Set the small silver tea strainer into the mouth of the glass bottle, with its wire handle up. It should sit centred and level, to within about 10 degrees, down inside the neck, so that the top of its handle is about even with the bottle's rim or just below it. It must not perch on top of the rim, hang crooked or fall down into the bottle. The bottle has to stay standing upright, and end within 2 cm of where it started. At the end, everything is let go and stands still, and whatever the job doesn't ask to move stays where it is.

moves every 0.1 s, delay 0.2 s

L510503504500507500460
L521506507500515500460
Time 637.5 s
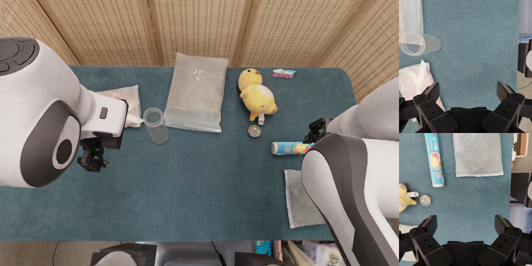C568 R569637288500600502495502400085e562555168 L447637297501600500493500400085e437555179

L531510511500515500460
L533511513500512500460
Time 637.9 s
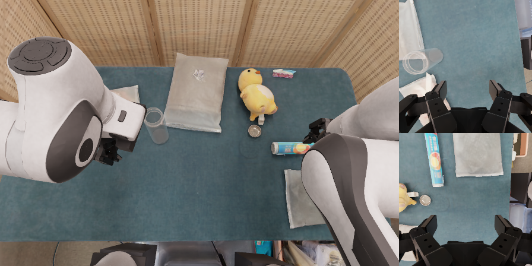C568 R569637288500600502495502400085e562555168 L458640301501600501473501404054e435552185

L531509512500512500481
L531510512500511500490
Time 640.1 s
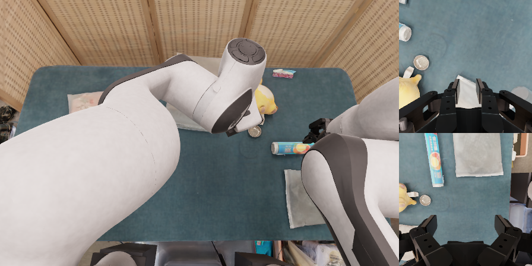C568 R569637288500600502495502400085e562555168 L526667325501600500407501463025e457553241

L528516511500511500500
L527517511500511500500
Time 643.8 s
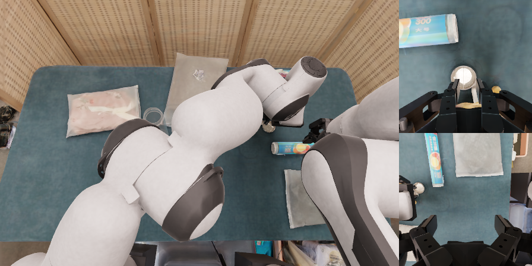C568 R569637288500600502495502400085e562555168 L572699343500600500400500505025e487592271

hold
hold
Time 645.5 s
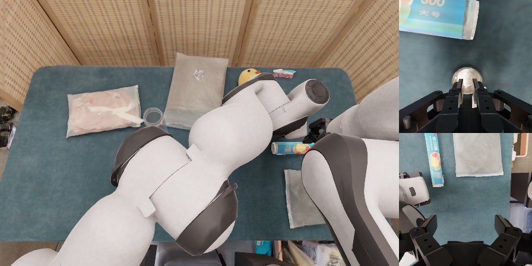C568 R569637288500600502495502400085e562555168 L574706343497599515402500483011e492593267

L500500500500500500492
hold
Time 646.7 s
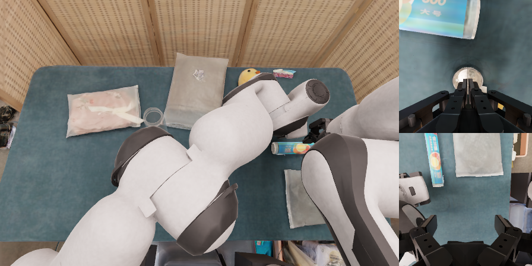C568 R569637288500600502495502400085e562555168 L574705344497599516402500482002e492592267

L498461491
L496458490
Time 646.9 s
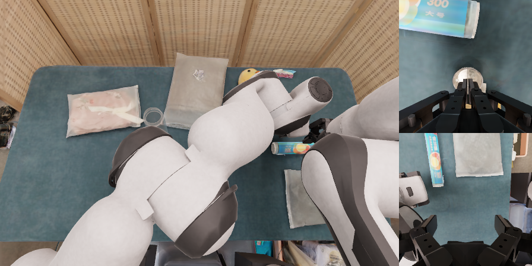C568 R569637288500600502495502400085e562555168 L574699342497599516402500482002e490589265

L497476493
L498494497
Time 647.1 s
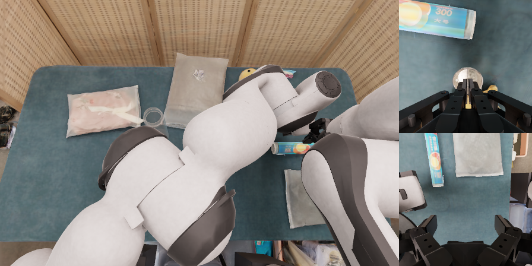C568 R569637288500600502495502400085e562555168 L573690341497599516402500482002e489584263

L500508500
L501505501
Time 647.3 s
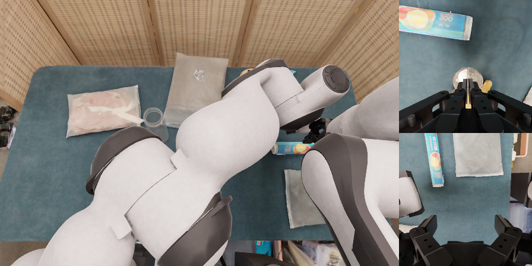C568 R569637288500600502495502400085e562555168 L573688340496599516402499482002e488582262

L501498500
L500498499
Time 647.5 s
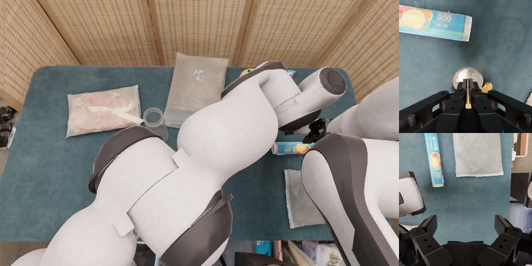C568 R569637288500600502495502400085e562555168 L573690340497599516402500482002e488582262

hold
hold
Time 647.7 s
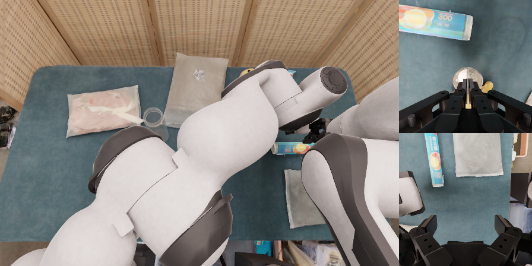C568 R569637288500600502495502400085e562555168 L573689340497599516402500482002e488582262

hold
hold
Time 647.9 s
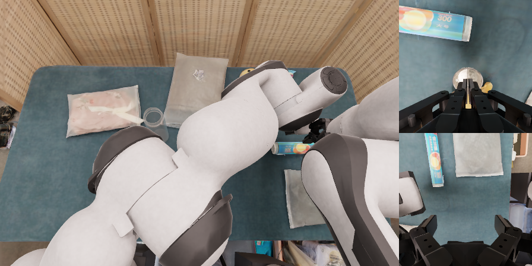C568 R569637288500600502495502400085e562555168 L573689340497599515402499482002e488582262

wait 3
L497488500
L495477498
L483463496
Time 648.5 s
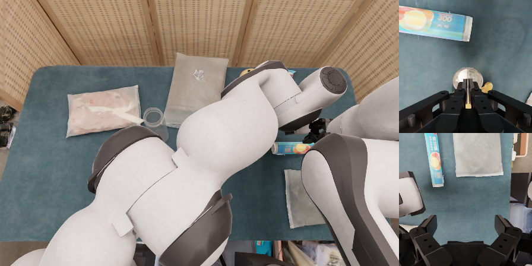C568 R569637288500600502495502400085e562555168 L573688340497599516402500482002e487581262

L474458494
L464462495
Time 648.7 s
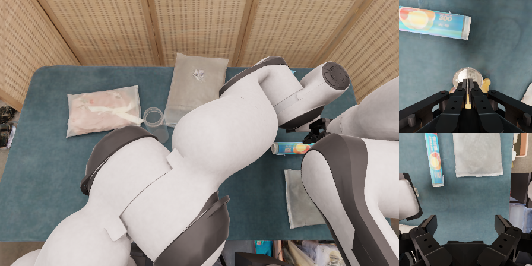C568 R569637288500600502495502400085e562555168 L571681340497599516402500482002e484577260

L460467495
L462478495
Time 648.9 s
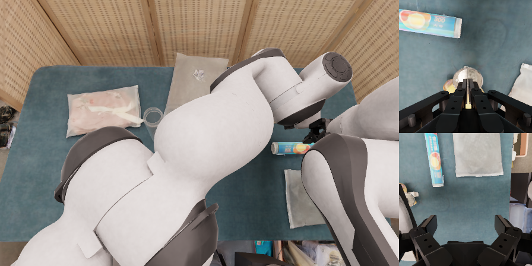C568 R569637288500600502495502400085e562555168 L564672339497599516402500482002e479570257

L467483496
L472486497
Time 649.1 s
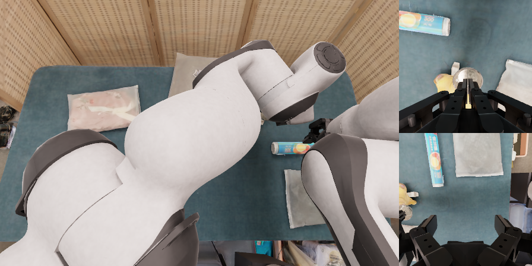C568 R569637288500600502495502400085e562555168 L555666338497599516402499482002e474565253

L471487497
L468487497
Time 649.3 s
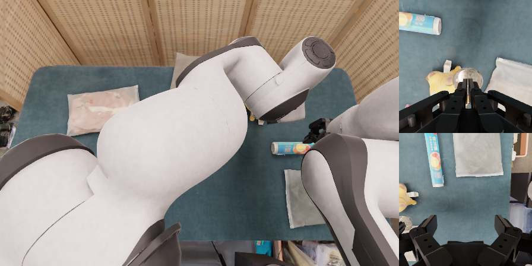C568 R569637288500600502495502400085e562555168 L549663338497599515402500482002e470561250

L468489497
L467490497
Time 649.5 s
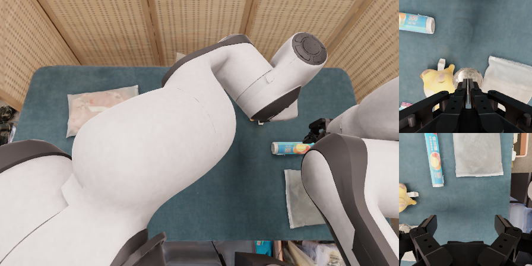C568 R569637288500600502495502400085e562555168 L543661337497599515402499482002e466558247

L467491497
L468491497
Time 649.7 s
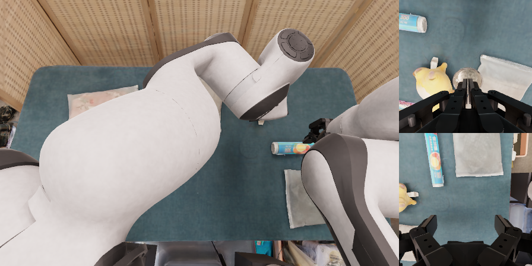C568 R569637288500600502495502400085e562555168 L536658337497599515402500482002e462555244

L467492498
L467493498
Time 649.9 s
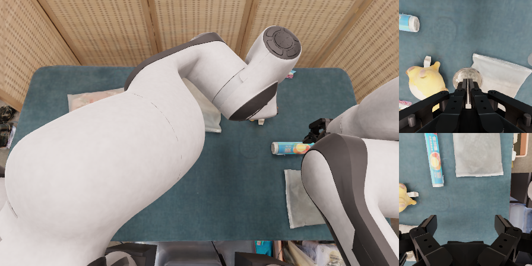C568 R569637288500600502495502400085e562555168 L529657336497599515402500482002e459553241

L467495498
L467495498
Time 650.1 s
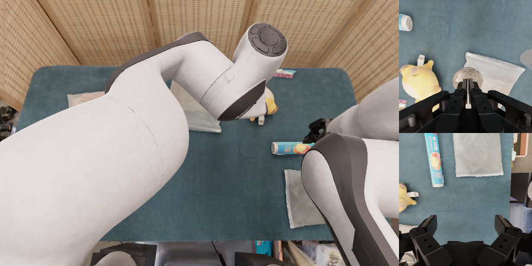C568 R569637288500600502495502400085e562555168 L522655336497599515402499482002e456551238

L466495497
L467496497
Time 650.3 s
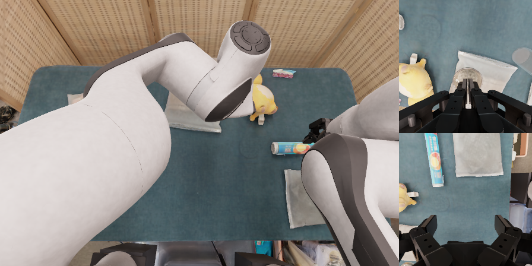C568 R569637288500600502495502400085e562555168 L515654336497599515402500482002e453550235

L466496498
L467498498
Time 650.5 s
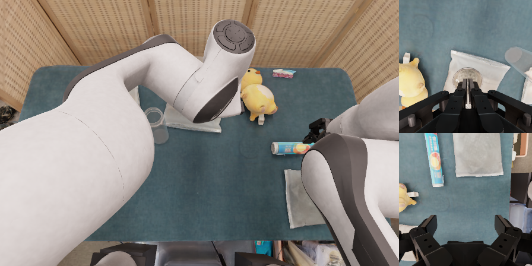C568 R569637288500600502495502400085e562555168 L508653335497599515402500482002e451549232

L467498498
L466499497
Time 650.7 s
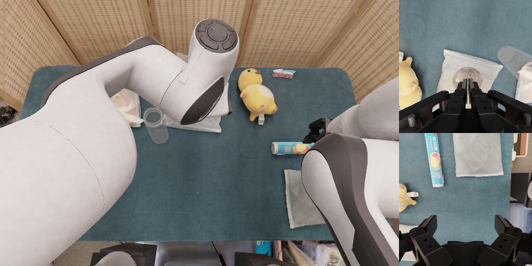C568 R569637288500600502495502400085e562555168 L501653335497599515402499482002e448548229

L466499497
L467500498
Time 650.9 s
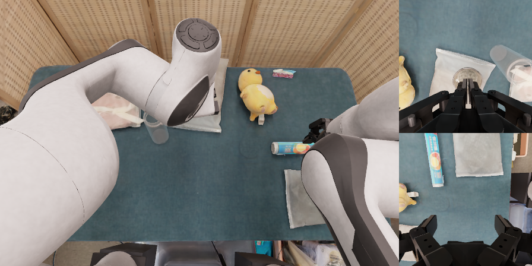C568 R569637288500600502495502400085e562555168 L494653334497599515402500482002e446547226

L467501498
L470502498
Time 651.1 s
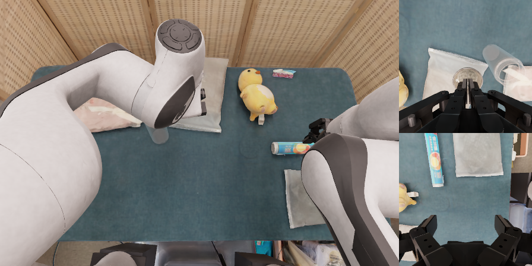C568 R569637288500600502495502400085e562555168 L487653334497599515402500482002e444547223

L472501498
L481500499
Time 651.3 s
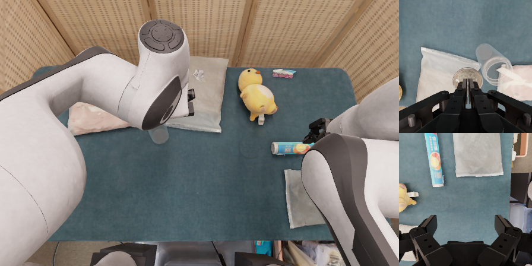C568 R569637288500600502495502400085e562555168 L480653333497599515402500482002e442547221

L486500498
L488502499
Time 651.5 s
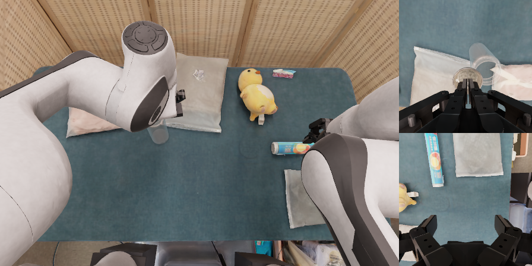C568 R569637288500600502495502400085e562555168 L475653333497599515402500482002e441546220

L487502499
L489501500
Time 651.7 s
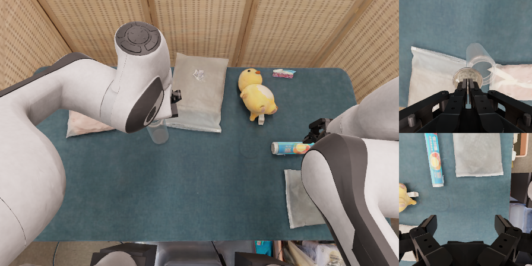C568 R569637288500600502495502400085e562555168 L473654333497599515402500482002e441546219

L492500499
L493500499
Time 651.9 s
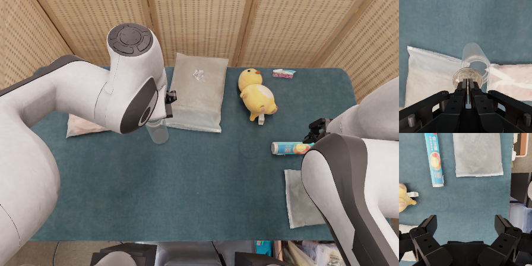C568 R569637288500600502495502400085e562555168 L471654333497599515402500482002e440546219

L492500499
L493500500
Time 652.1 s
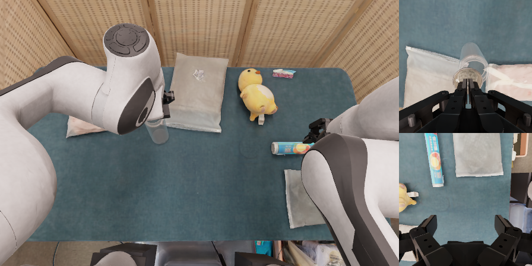C568 R569637288500600502495502400085e562555168 L469654333497599515402500482002e440546218

L494500500
L496500500
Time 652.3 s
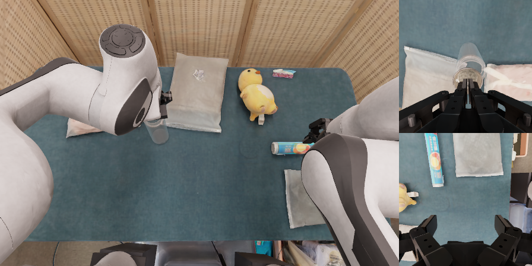C568 R569637288500600502495502400085e562555168 L468654332497599515402500482002e439546218

hold
hold
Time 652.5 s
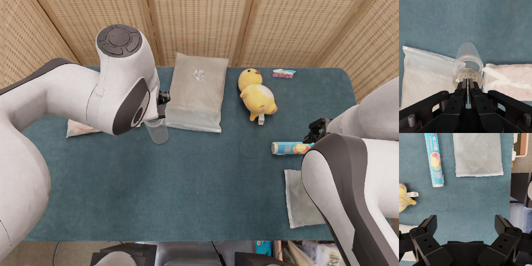C568 R569637288500600502495502400085e562555168 L467654332497599515402500482002e439546218

hold
L500502500
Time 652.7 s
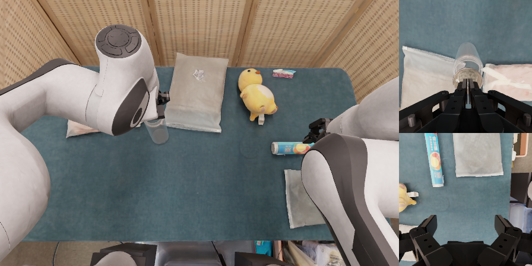C568 R569637288500600502495502400085e562555168 L467654332497599515402500482002e439546218

L499504500
L499508500
L499510501
L500511502
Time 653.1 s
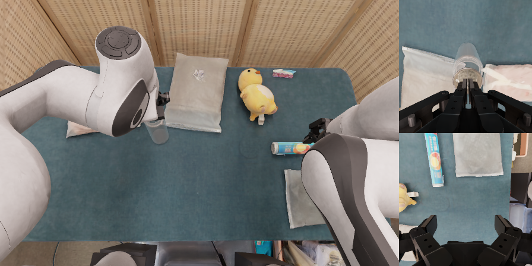C568 R569637288500600502495502400085e562555168 L467656332497599515402500482002e439546218

L500510502
L500509501
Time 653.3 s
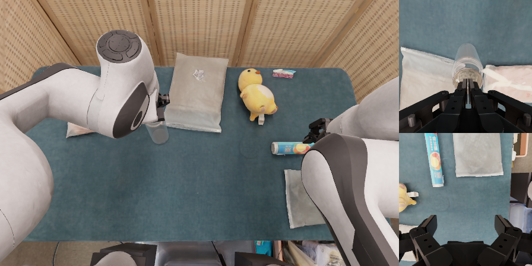C568 R569637288500600502495502400085e562555168 L467658332497599515402500483002e440546219

L499509501
L500509501
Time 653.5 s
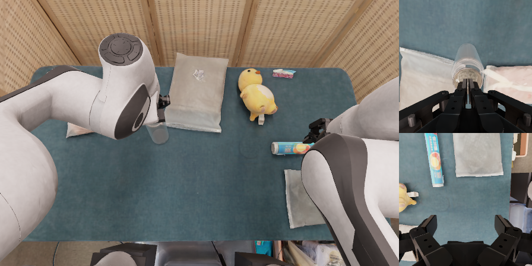C568 R569637288500600502495502400085e562555168 L467660332497599515402500483002e440547220

L500508502
L500508501
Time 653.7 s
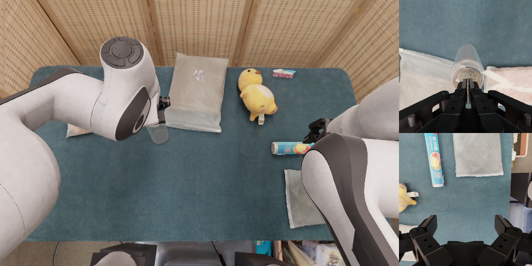C568 R569637288500600502495502400085e562555168 L467661332497599515402500483002e440547221

L500508501
L499508501
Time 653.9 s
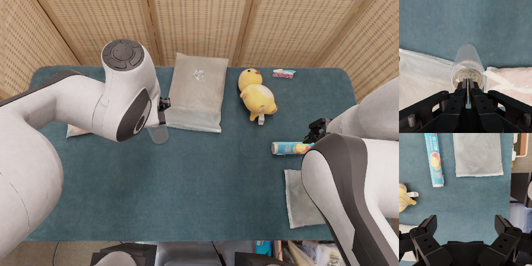C568 R569637288500600502495502400085e562555168 L467662332497599516402500483002e441547222

L500507501
L500506501
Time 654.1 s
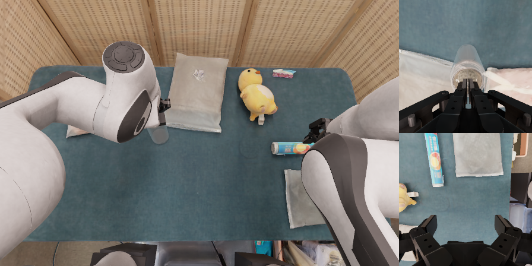C568 R569637288500600502495502400085e562555168 L467664332497599515402500483002e441547223

L500506501
L500506501
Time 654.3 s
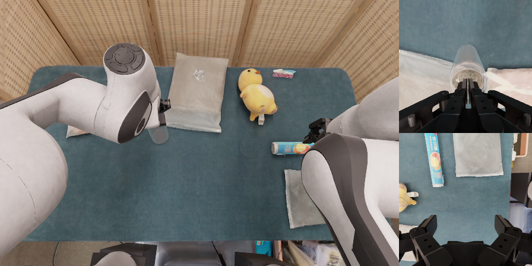C568 R569637288500600502495502400085e562555168 L467665332497599515402500483002e441547223

L500506501
L500504500
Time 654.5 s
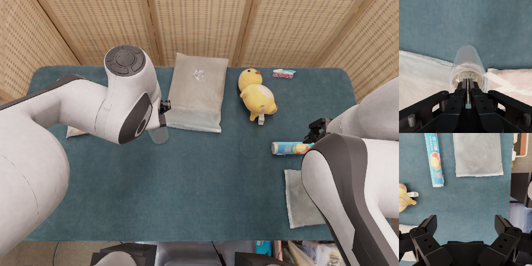C568 R569637288500600502495502400085e562555168 L467666332497599515402500483002e441547224

L500502501
hold
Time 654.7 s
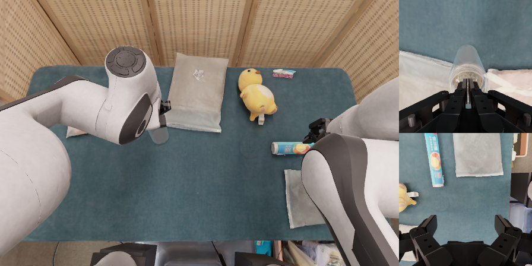C568 R569637288500600502495502400085e562555168 L467667332497599515402500483002e441547224

hold
hold
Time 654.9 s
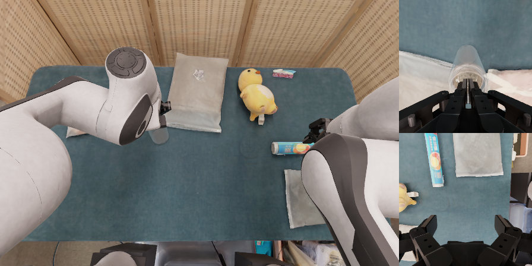C568 R569637288500600502495502400085e562555168 L467667332497599516402500483002e441547224

hold
L500500500500500500514
L500500500500500500511
L500500500500500500509
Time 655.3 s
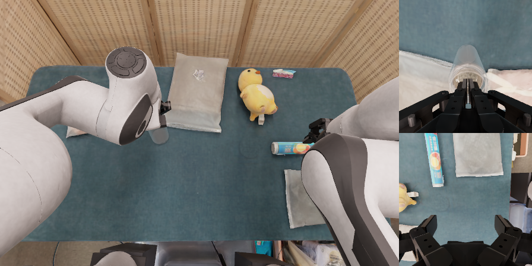C568 R569637288500600502495502400085e562555168 L467667332497599516402500483004e442547224

hold
L500499500
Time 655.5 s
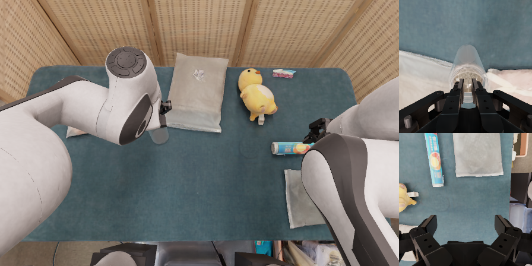C568 R569637288500600502495502400085e562555168 L467667332497599516402500483014e442547224

hold
L500492500
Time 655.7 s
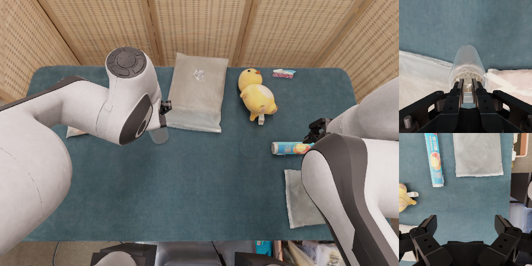C568 R569637288500600502495502400085e562555168 L467667332497599516402500483013e442547224

L500485500
L500472499500500500509
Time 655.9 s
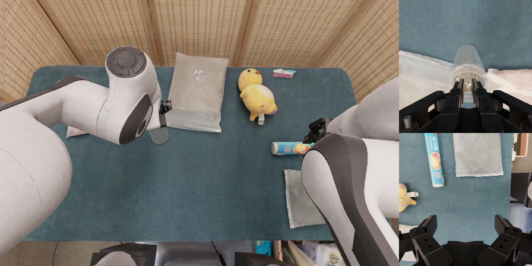C568 R569637288500600502495502400085e562555168 L467667333497599516402500482013e441547224

L500466498499500500509
L500464498499500500540
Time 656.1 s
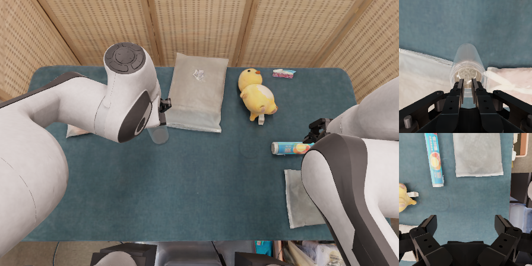C568 R569637288500600502495502400085e562555168 L467662333497599516402500482015e440547221

L501467499499501499540
L502476499500501499540
